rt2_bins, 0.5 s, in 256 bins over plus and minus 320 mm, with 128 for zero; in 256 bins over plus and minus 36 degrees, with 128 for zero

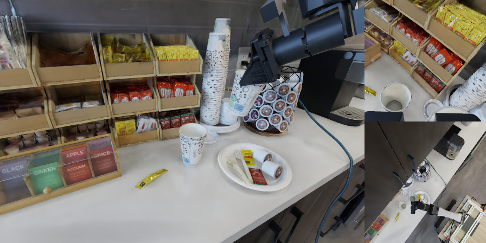R 511 204 286, 81 38 -45, 53 -80 28, 6. Camera 180 544 405, 79 -39 -47, -43 -90 2

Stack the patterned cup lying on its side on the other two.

0 128 128 128 128 128 129 240
